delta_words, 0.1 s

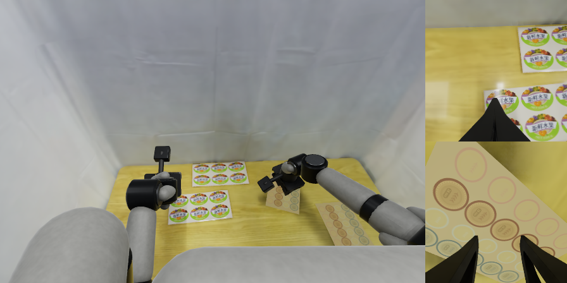R 258 689 429, 7 100 4, -37 -1 93, 41. L -147 569 383, 0 76 65, 100 0 1, 0. Base. Camera 704, -1 71 70, 100 1 0

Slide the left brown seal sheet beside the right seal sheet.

R right 5 near 23 ccw 4 tipright 1 open 1 L right 0 B500500500
